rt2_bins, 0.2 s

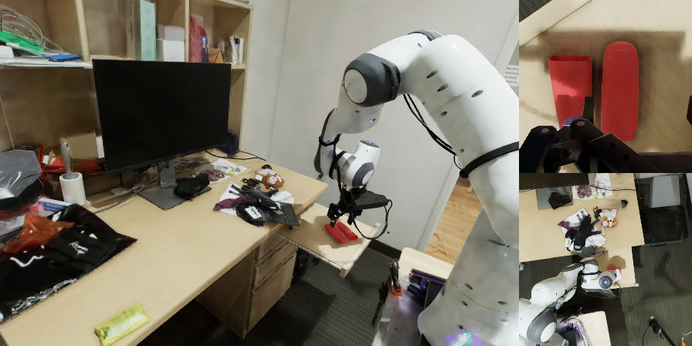R 402 355 -5, 4 6 -100, -82 57 0, 76. Camera -580 163 603, 78 47 -42, 55 -83 11

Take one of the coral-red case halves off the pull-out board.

0 124 113 112 127 128 127 75
